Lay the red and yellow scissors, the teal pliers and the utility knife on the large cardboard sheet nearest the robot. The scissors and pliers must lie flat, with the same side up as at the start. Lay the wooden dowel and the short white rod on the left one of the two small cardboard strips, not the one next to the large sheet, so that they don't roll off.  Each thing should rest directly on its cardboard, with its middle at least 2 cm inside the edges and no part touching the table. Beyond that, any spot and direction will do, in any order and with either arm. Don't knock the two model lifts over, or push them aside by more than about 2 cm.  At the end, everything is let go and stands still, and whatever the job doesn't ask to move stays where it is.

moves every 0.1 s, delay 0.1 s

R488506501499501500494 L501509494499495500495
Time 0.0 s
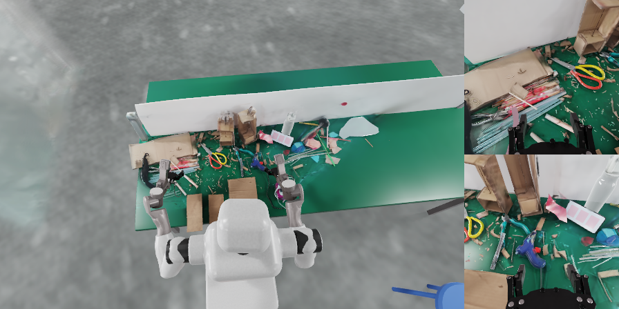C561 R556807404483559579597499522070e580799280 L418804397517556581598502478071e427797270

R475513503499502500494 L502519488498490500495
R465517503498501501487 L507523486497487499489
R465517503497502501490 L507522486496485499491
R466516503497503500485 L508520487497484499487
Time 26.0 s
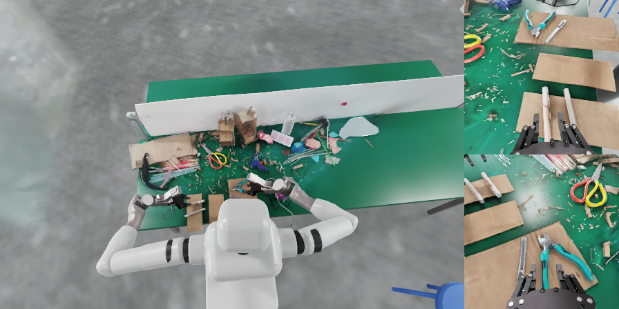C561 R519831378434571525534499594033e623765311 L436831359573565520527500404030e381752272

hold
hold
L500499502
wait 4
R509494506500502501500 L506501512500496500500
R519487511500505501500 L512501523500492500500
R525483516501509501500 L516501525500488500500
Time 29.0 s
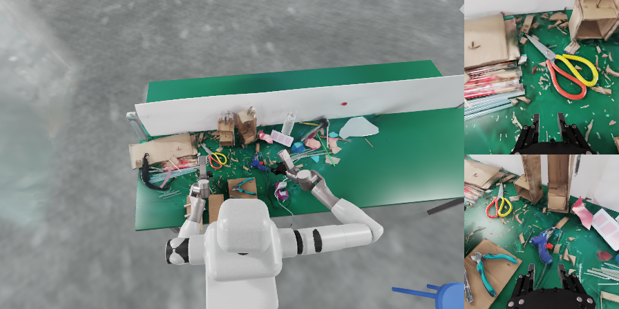C561 R558805403455565562581501558039e635746299 L457835411495570572600501506030e441800287

L513501520499485498500e531496527
L511500515499491499500
L510500512499495500500
L506501511500496500500
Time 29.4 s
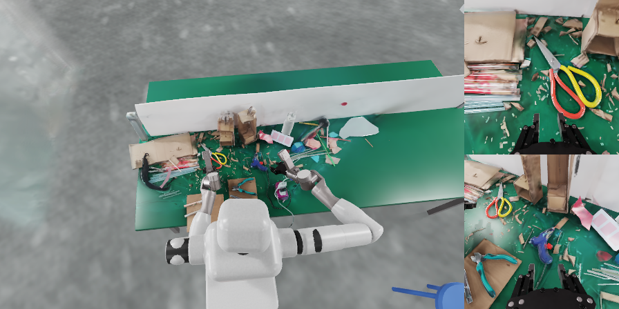C561 R558805403455564562581501558039e635747299 L461835418483571569597500524030e453799296

L505500510500497500500e493496515
L503500507e488496515
L501498508501499502500
L503500507500498501500
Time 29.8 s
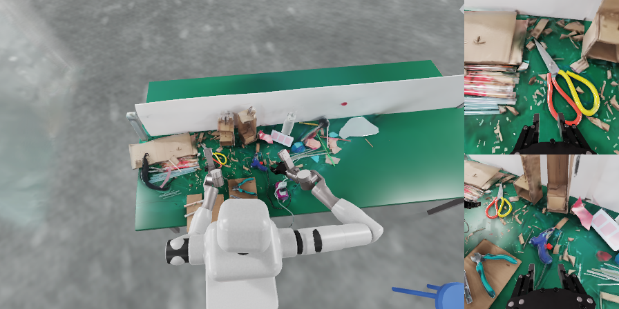C561 R558804404455564562581501558039e635747299 L463835422481571568596499528030e453798302

L505501506e495496512
L504500506500498500500e491496513
L499499504
hold
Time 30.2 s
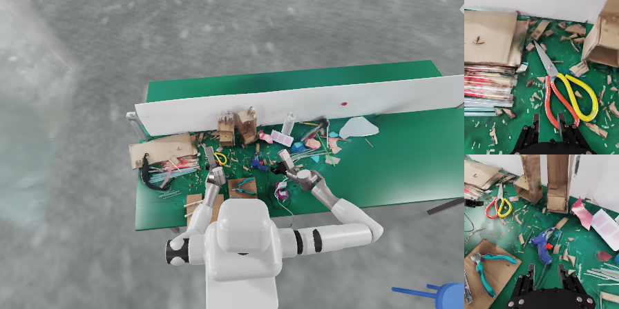C561 R558804404455564562581501558039e635747299 L464836424479571567595499531030e452796306

hold
hold
L498512507
L496524513500501501500
L494528514
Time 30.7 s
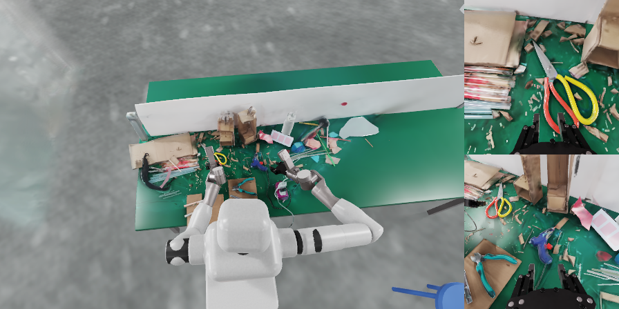C561 R558804404455564562581501558039e635747299 L464839426479571567595499531030e451796308

L494526514e489492517
L496519512e489493515
L495512509
L500505504500501500470
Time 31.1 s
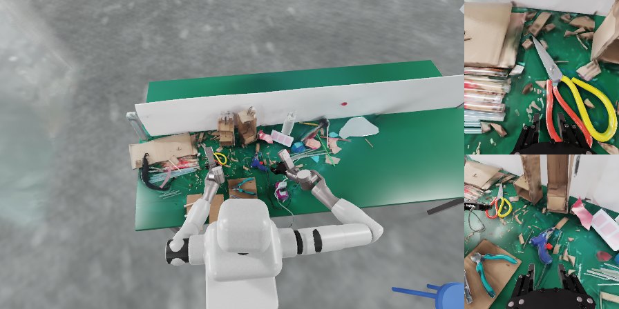C561 R558804404455564562581501558039e635747299 L462848431478571567595500531030e448793313

L501502501500501500470
L501500501500501500483
L500500500500501500491
L500500500500500500491
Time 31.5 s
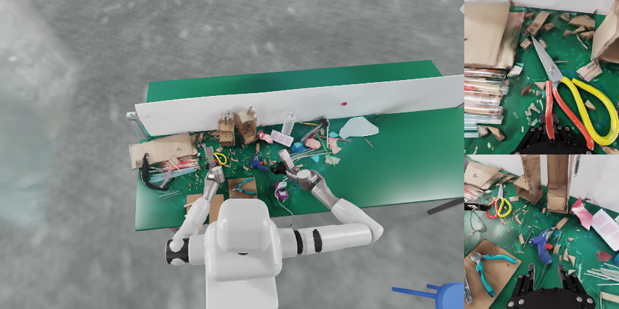C561 R558804404455564562581501558039e635747299 L462849432479571567595500530010e448793314

L500500500500500500491
L501496500
L501492500
L501484500
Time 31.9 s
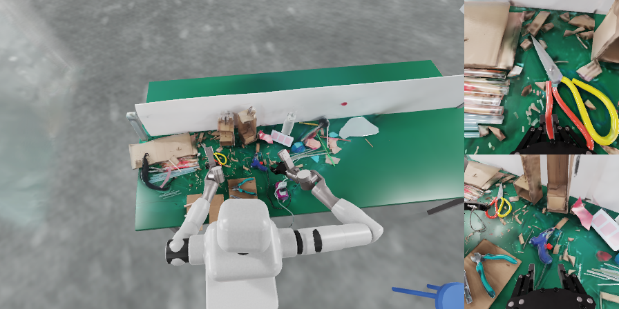C561 R558804404455564562581501558039e635747299 L462848432479571567596501530010e447793314

L499479501e491498503
L499476502e490497504
L498474503
L501483502
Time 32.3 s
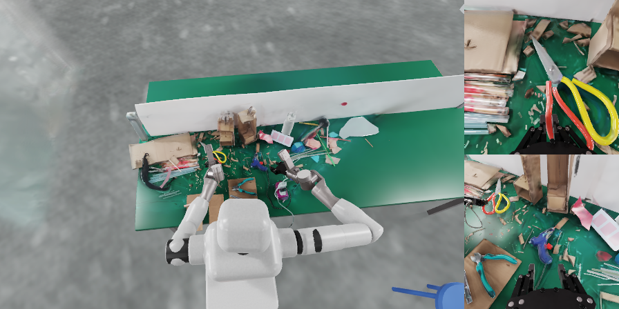C561 R558804404455564562581501558039e635747299 L462841431479571567595501530010e445792314

L499493501
L498499500
hold
hold
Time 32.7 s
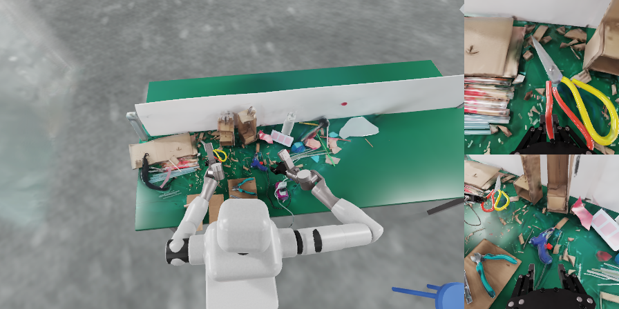C561 R558804404455564562581501558039e635747299 L462838432479571567596500529010e445792314

hold
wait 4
L506500488500503500491
L513500476500505500491
L518502469500511500491
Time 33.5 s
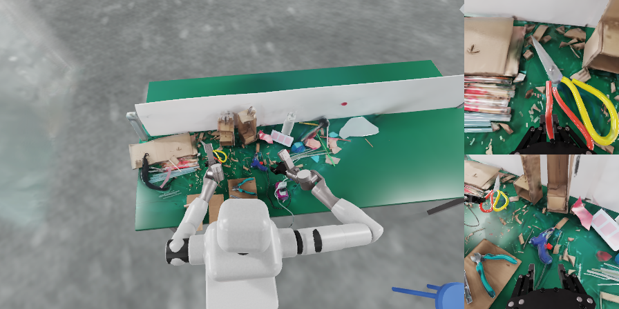C561 R558805404455564562581501558039e635747299 L463838429480571568596500528010e443793312

L520501467500516500491
L517501467500518500491
L518501467500519500491
L517501467500519500491
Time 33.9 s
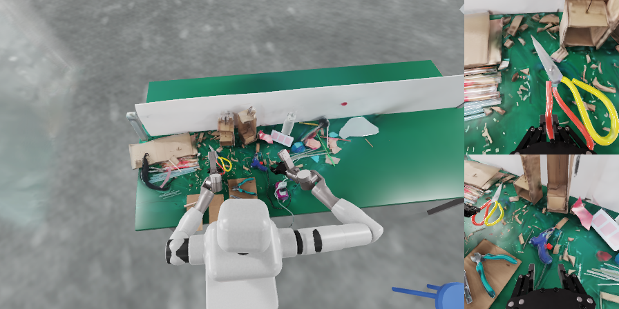C561 R558805404455564562581501558039e635747299 L470838416496571571600500506010e434796301

L518501466500519500491
L517501466500519501491
L517502466500519501491
L517501467500519500491
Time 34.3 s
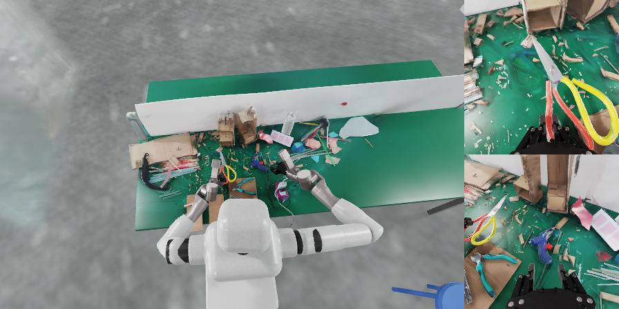C561 R558805404455564562581501558039e635747299 L478838403515570569598500479010e421793294

L517501467500519500491
L516501467500519501491
L516501467500519501491
L516500467500519501491
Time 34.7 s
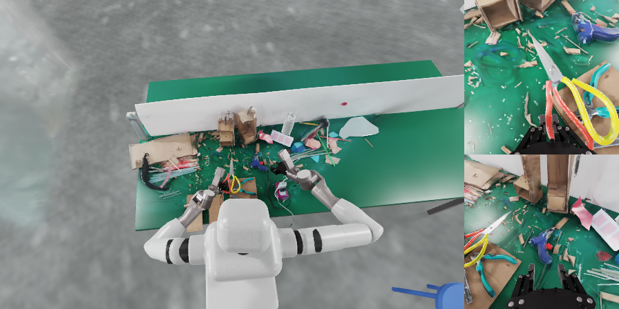C561 R558805404455564562581501558039e635747299 L486838390534571562588500453010e409787291

L516500468500519500491
L516500468500519500491e484486498
L515501468500519501491e487488499
L517501466500519500491
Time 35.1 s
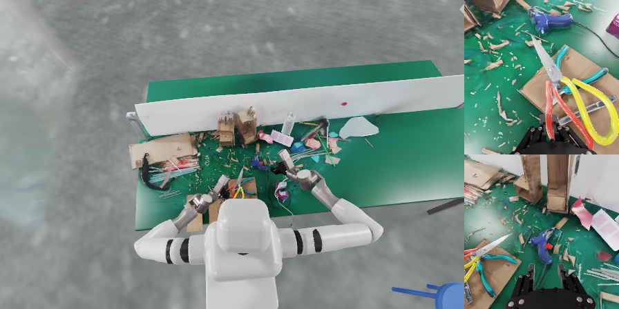C561 R558805404455564562581501558039e635747299 L493838377549571551572500430010e401781290

L516501467500519500491
L516501468500518500491
L516501468500518500491
L516504467500514500491
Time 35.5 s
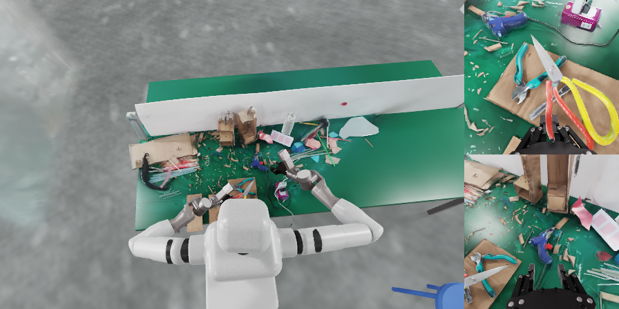C561 R558805404455564562581501558039e635747299 L500838364561570536551500414010e396776291

L515506469500510501491
L514514472499505500491
L512521477
L507522486
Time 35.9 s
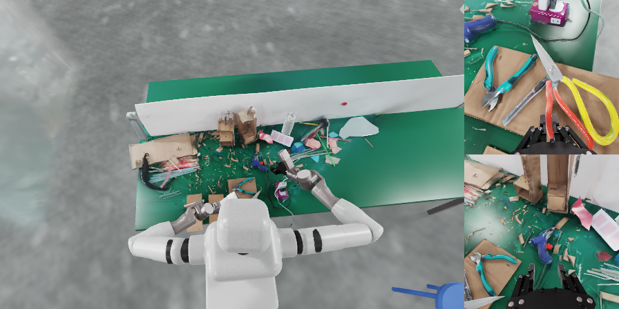C561 R558805404455564562581501558039e635747299 L506842354565570529541501409010e396776292

L503518493
L501509499500501500516
L501504498499501500516
L501501498499500500513e502503497
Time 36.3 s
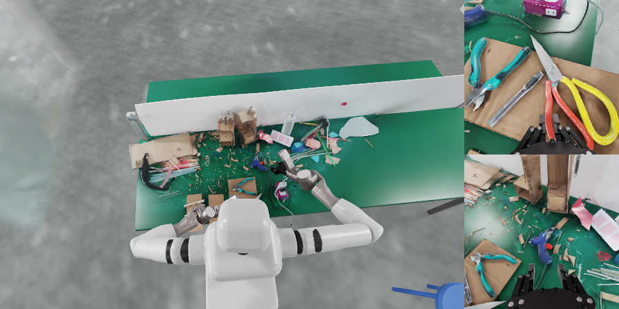C561 R558805404455564562581501558039e635747299 L507847352565571529540500408017e397778291

L501501499e502504496
L502501499
L502501499
hold
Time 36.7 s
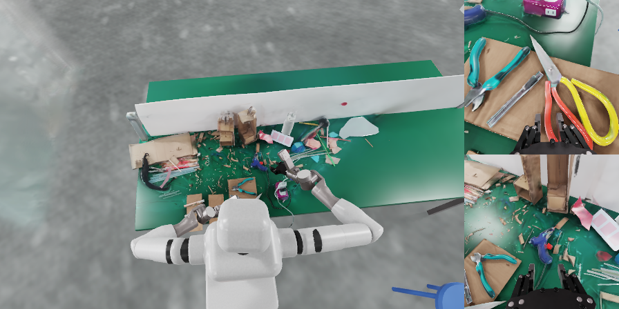C561 R558805404455564562581501558039e635747299 L507847351565571528540500408025e398778290

L498496498
L497491498
L493481498
L490473497
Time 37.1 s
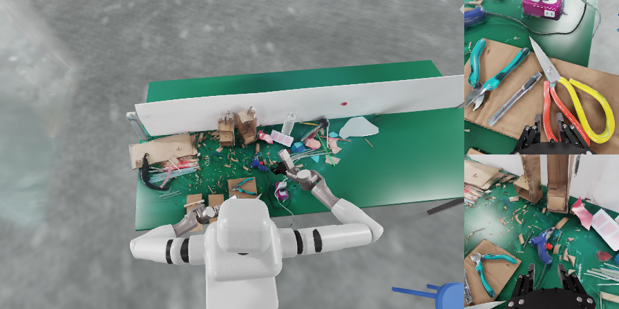C561 R558805404455564562581501558039e635747299 L506845351565571528540500408025e397777289

L488466497
L487463496
L492477499
L497493501
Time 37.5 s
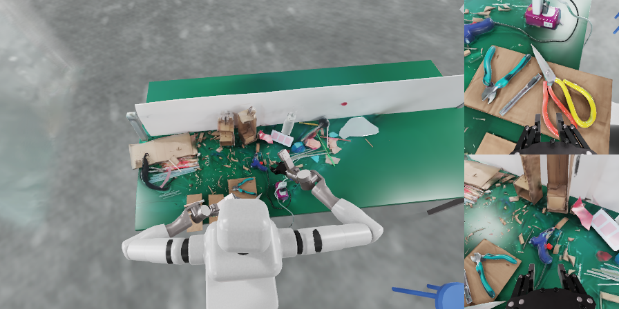C561 R558805404455564562581501558039e635747299 L502832349565571528540499408025e392771288

hold
hold
L495489505500504500515
L491478509500508500515
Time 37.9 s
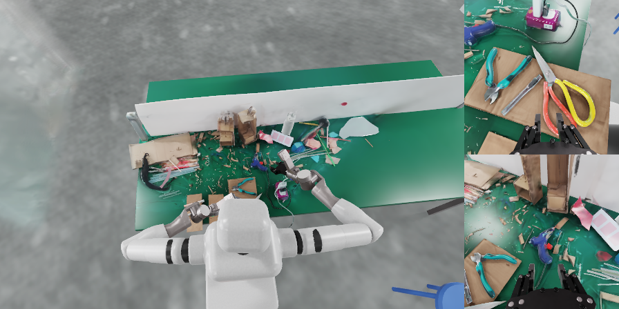C561 R558805404455564562581501558039e635747299 L502831348566571527539499408028e391769288

L487468518502512501524
L486464518502514501516
L486468520503511500515
L488473518503508500508
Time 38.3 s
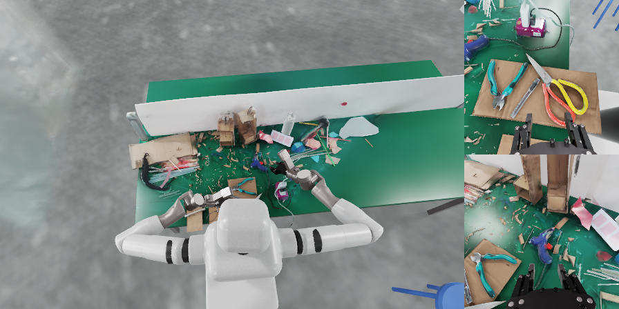C561 R558805404455564562581501558039e635747299 L498819352569571514521498402054e387762293

L493486511501503501500
L497494507
hold
hold
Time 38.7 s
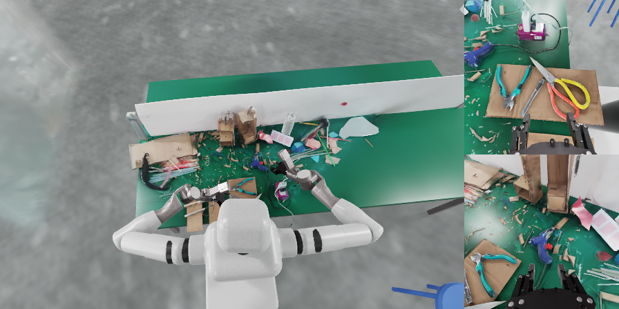C561 R558805404455564562581501558039e635747299 L495814355569571512517500401060e386759295

hold
hold
hold
hold
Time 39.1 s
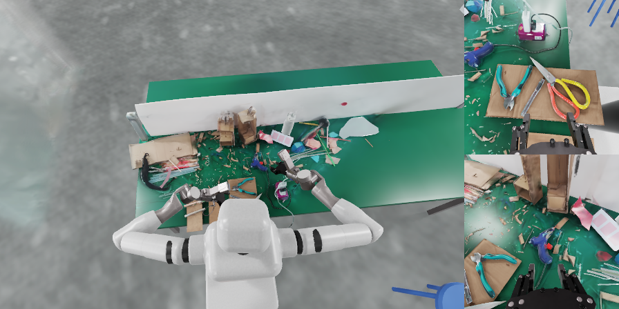C561 R558805404455564562581501558039e635747299 L495814355569571512517500401060e386759295

hold
hold
hold
hold
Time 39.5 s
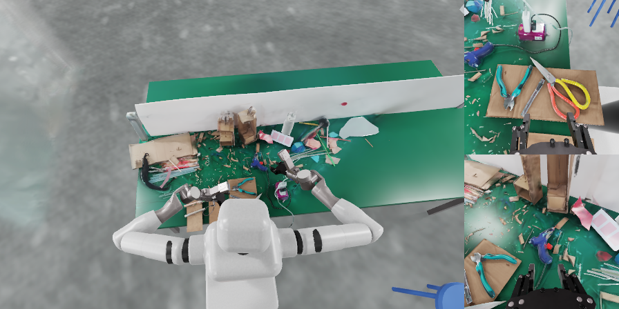C561 R558805404455564562581501558039e635747299 L495814356569571512517500401060e386759295

hold
hold
hold
hold
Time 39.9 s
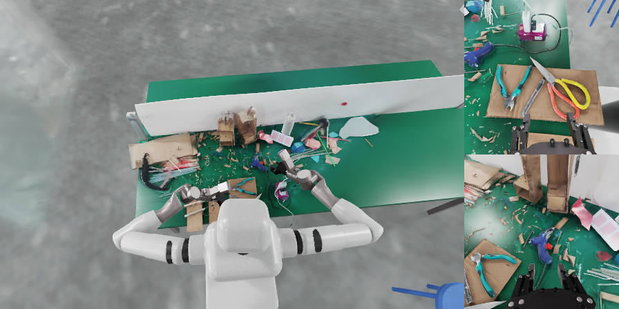C561 R558805404455564562581501558039e635747299 L495814356569571512517500401060e386759295

done
